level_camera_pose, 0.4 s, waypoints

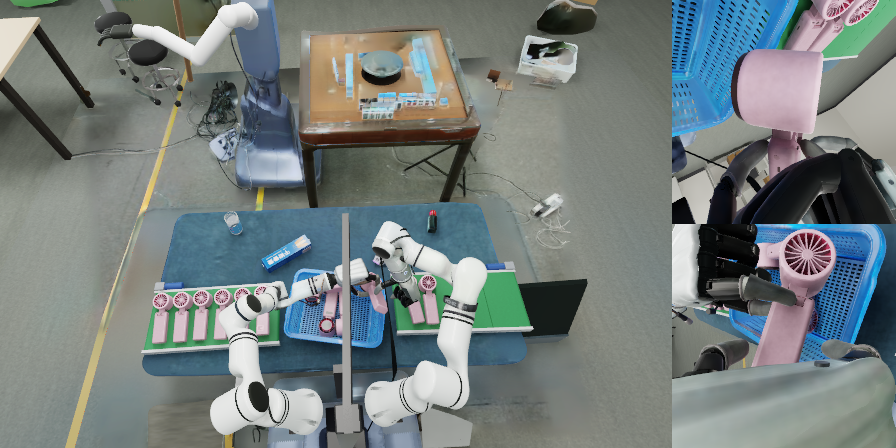R 136 1138 456, -67 75 0, 74 67 5, 66, tips -1 85 133, -12 138 155, -14 79 84, -31 80 76, -48 86 70. L 99 1179 488, 69 52 -50, 72 -53 45, 29, tips 14 92 123, 34 123 145, 27 79 92, 41 82 80, 57 89 63. Camera 1394, -2 84 54, 100 2 0
R534784364433575500574567505066t500500500i500500500m500500500r500500500l500500500 L525795372569552450572447545029t500500500i500500500m500500500r500500500l500500500

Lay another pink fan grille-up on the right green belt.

R531788363434575500575566507073t500501499i500499500 L525795372569552450572447545000
